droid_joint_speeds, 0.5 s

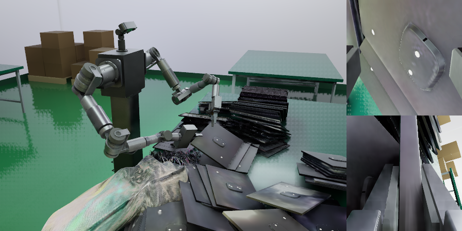R joints 145 -65 -165 -88 31 11 -38, 513 -10 145, 57 79 -21, 44 -8 90, 9. L joints -125 -91 123 -89 -47 84 109, 574 84 204, 13 -68 -72, -40 63 -66, 48. Camera 944 -1677 905, -32 88 -34, 94 34 0

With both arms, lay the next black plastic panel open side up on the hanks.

[0.00, 0.00, 0.00, 0.00, 0.00, 0.00, 0.00, 1.00, 0.21, 0.05, -0.24, -0.26, -0.16, -0.03, -0.16, 0.42]
